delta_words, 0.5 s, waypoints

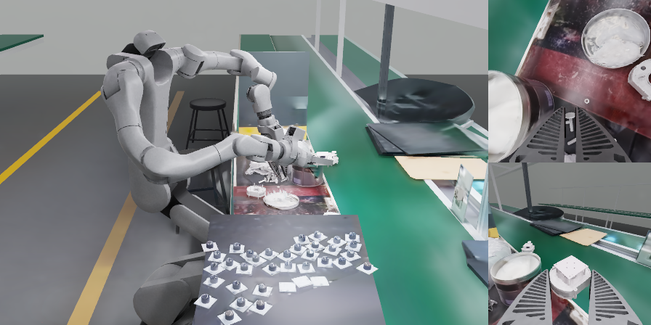R 282 663 1845, 70 35 62, 67 -4 -74, 74. L 151 774 1985, 29 95 -13, -89 21 -40, 17. Camera 818, 0 34 94, 100 0 0

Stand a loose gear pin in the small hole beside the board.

R right 0 tipaway 0 close 25 L right 20 up 112 near 17 tipnear 25 cw 3 tipright 12 close 6
